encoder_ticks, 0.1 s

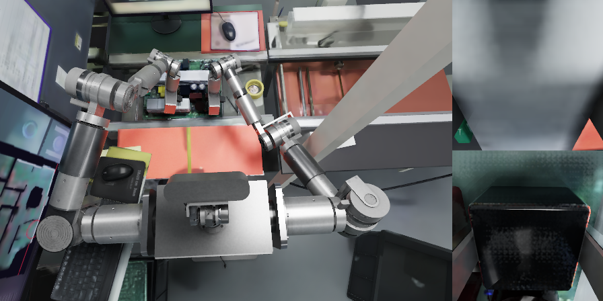R joints 161 -114 -99 -33 6 102 117, 532 15 144, 2 10 -99, -100 -1 -2, 49. L joints 164 -110 -87 -54 10 -56 -113, 533 217 178, 2 30 -95, -100 1 -2, 55. Camera -28 -38 1248, 29 0 -96, -4 -100 -1
3881,748,918,1672,2118,3214,3379,49,3912,800,1061,1434,2163,1412,757,55

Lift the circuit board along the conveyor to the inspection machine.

3883,747,914,1680,2149,3195,3390,8,3915,812,1053,1435,2194,1403,748,15
